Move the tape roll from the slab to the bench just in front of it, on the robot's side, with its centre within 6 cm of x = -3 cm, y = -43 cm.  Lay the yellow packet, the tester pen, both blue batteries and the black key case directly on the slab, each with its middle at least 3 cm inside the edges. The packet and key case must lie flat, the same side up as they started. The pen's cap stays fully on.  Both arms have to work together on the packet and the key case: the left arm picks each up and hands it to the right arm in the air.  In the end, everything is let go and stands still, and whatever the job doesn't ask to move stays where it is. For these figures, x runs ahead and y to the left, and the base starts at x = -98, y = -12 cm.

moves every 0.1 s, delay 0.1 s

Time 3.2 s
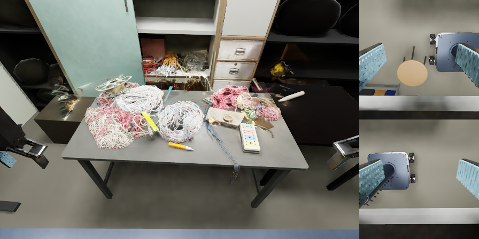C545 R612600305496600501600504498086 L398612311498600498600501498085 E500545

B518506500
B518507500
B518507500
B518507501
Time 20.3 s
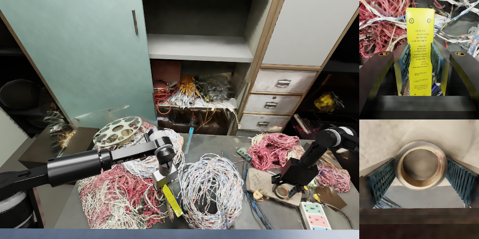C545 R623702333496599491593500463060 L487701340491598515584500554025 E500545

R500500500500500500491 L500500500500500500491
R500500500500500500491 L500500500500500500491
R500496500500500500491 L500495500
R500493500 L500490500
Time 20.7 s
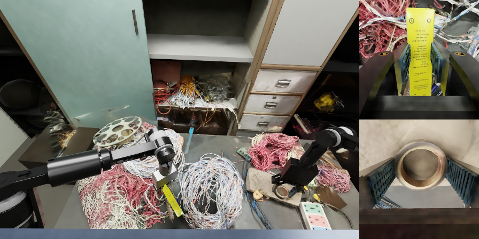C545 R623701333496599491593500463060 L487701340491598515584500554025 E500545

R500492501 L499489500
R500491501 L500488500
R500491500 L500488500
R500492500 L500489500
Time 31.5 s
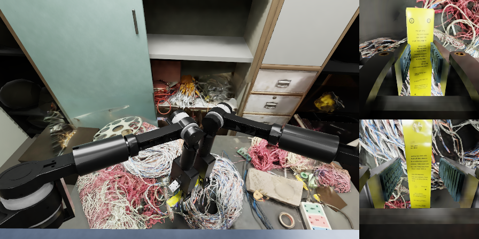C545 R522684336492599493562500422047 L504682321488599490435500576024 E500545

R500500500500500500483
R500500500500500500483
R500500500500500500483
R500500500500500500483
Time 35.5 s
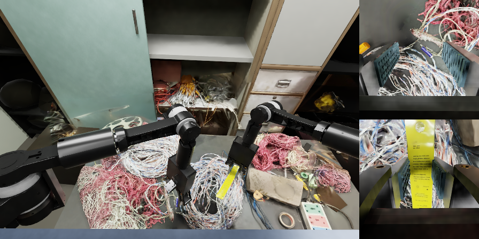C545 R573691351495599491580499440026 L501674317488599490436500577057 E500545

R578504503500493500490
R574503500500493500490
R571502497500493500490
R568500493500494500490
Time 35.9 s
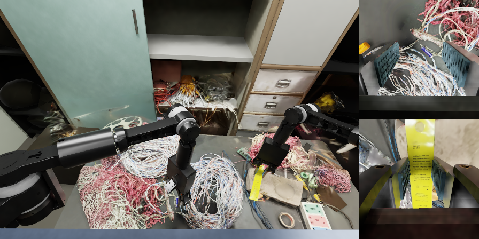C545 R604693352496599491587499451026 L501674317488599490436500577057 E500545

R563499491500494500490
R555499491500494500490
R547498491501495500490
R537498491501497500490
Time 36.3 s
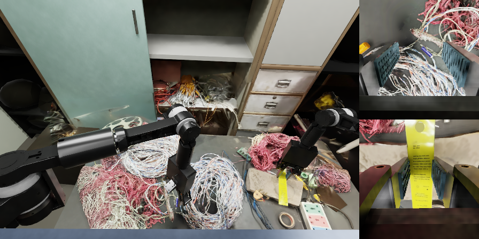C545 R629693348496599490592500461026 L501674317488599490436500577057 E500545

R527498493500498500490
R514498496
R505499498
hold
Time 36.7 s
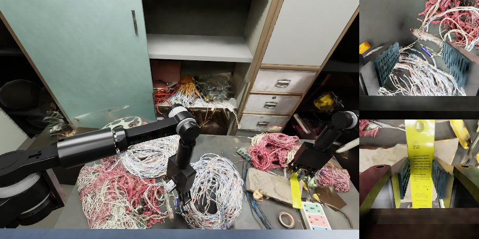C545 R639692346497600491593500463026 L501674317488599490436500577057 E500545

hold
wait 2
L498502501
L493506503502497500500
L487510506505493501500
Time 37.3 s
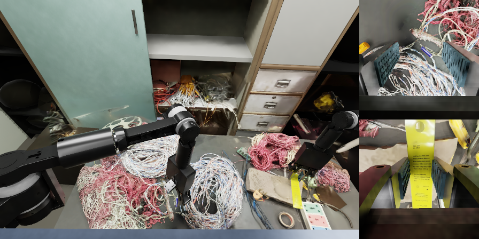C545 R639692346497600491593500463026 L500674318488599490435499576057 E500545

L481514507506490502500
L476517508507488501500
L472519508509486501500
L468520508510484500500
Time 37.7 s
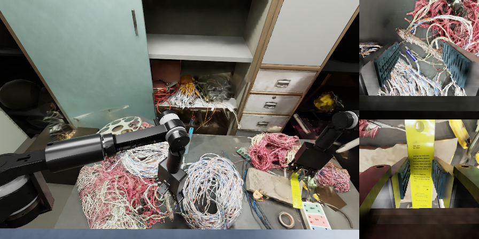C545 R639692346497600491593500463026 L491680321487599498423491563057 E500545

L468520506510483499500
L469518503511483498500
L470515500511483496500
L472512498510483495500
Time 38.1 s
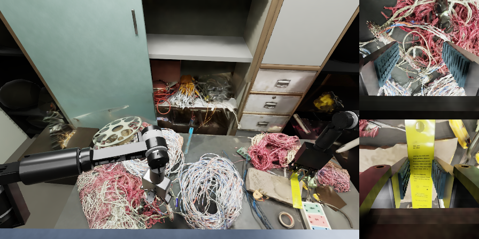C545 R639692346497600491593500463026 L479688323489599511409485539057 E500545

L475508496510484495500
L478505494509485494500
L483502492508487493500
L485499493507488494500
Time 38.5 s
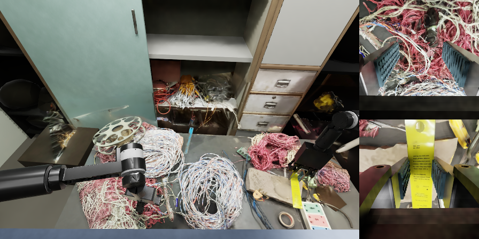C545 R639692346497600491593500463026 L469691321494597524401490513057 E500545

L489498493505491495500
L493498494504494496500
L496499496502496498500
L498500498
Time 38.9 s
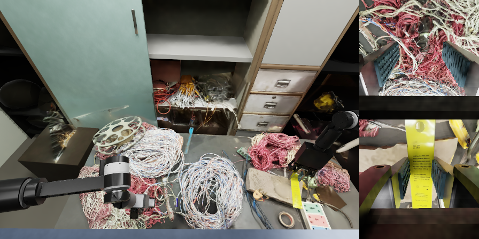C545 R639692346497600491593500463026 L465690318497595530400497500057 E500545

hold
hold
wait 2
R500504500 L499505497500502500495
R500507501 L497509495500504500495
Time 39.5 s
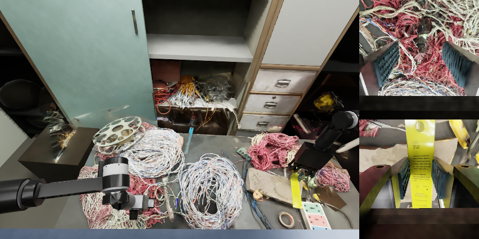C545 R639692346497600491593500463026 L465690317497595530400497500057 E500545

R500507500 L496511494500504501489
R499507500 L497512494500504501493
R500507500 L498513495500503500495
R500507500 L498513497
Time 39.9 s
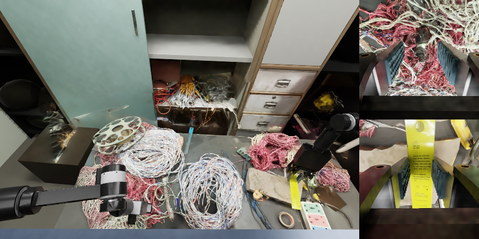C545 R639695346497600491593500463026 L464695315499595530400497506044 E500545

R499506500 L499513499
R499504500 L500513500
R500503500 L500510499
R500503500 L500506499
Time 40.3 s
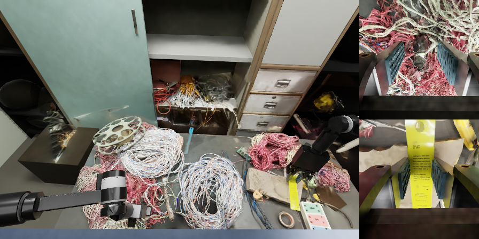C545 R639697346497600491593500463026 L463700314499595530400497506044 E500545

R500503500 L500504500
R500503500 L500504500
R500502500 L500505500
R500502500 L500505500
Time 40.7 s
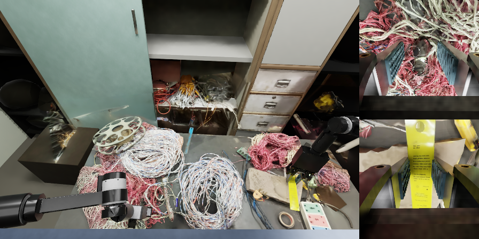C545 R639698346497600491593500463026 L463703314499595530400497506044 E500545

R500502500500500500517 L500503500500500500491
R500501500500500500517 L500501500500500500491
R500500500500500500514 L500500500500500500483
R500500500500500500505 L500500500500500500483
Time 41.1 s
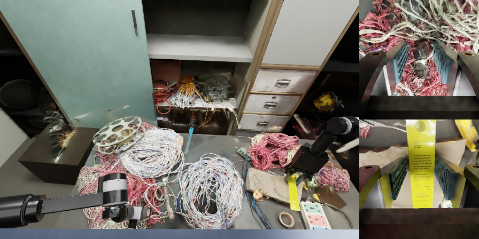C545 R639699346497599491593500463038 L463704314499595530400497506032 E500545

L500500500500500500483
L500500500500500500485
L500500500500500500491
L500500500500500500491
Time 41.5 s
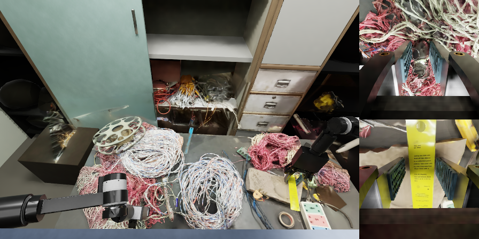C545 R639699346497599491593500463040 L463704314499595530400497506024 E500545

R500496500 L500494500500500500491
R500492500 L500488500
R500491500 L499486500
R501491501 L500486500
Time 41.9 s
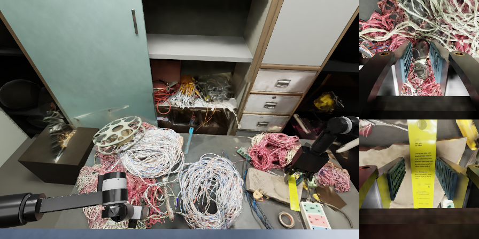C545 R639698345496599490593500464040 L464701314499595530400497507024 E500545

R500491500 L500487500
R500491500 L500486500
R501491500 L500486501
R501491500 L500487501
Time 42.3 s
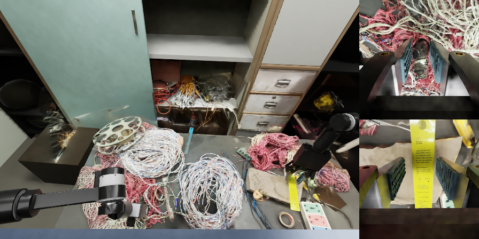C545 R639694345496599490593500463040 L464695314499595530400497507024 E500545

R500495500 L500493500
hold
hold
hold
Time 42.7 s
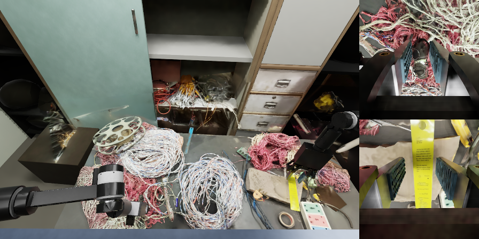C545 R638692345496599490593500463040 L464692314499595530400497507024 E500545

L502500501499501500490
L507500504499505501490
L516500506498509501490
L523500509497512502490
L530498512496515502490
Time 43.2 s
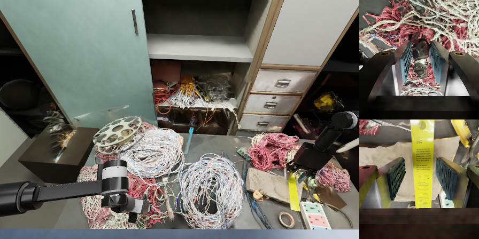C545 R638692345496599490593500463040 L468693316500596528402495517024 E500545

L536496512495518501490
L540493512496519501490
L544490511496519500490
L545487510496520499490
